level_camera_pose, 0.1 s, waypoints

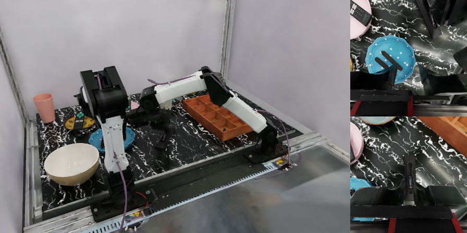R -50 643 994, 19 60 78, 96 4 -27, 20. L -230 623 922, 49 70 52, 74 -2 -68, 62. Camera 705, 0 51 86, 100 0 0
R487661498519560578596504473020 L443656481549570552574498432062

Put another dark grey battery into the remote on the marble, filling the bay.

R490648503511572569596511473020 L443656480549571551574498432062
